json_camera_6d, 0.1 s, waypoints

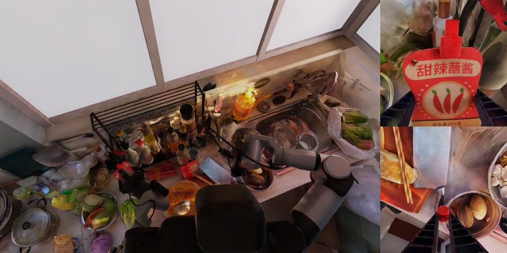R 232 216 1028, -6 42 91, 57 -73 37, 16. L -336 246 1079, -69 -29 67, 62 -70 34, 80. Camera 1202, -2 -46 -89
{"right": {"position": [0.232, 0.216, 1.028], "rotation": [-0.819, -0.540, 0.196, 0.571, -0.732, 0.372], "gripper": 0.016}, "left": {"position": [-0.336, 0.246, 1.079], "rotation": [-0.372, -0.650, -0.663, 0.625, -0.703, 0.339], "gripper": 0.080}}

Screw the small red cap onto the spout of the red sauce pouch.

{"right": {"position": [0.233, 0.217, 1.028], "rotation": [-0.821, -0.537, 0.194, 0.568, -0.734, 0.373], "gripper": 0.002}, "left": {"position": [-0.336, 0.244, 1.078], "rotation": [-0.370, -0.647, -0.667, 0.625, -0.705, 0.337], "gripper": 0.040}}
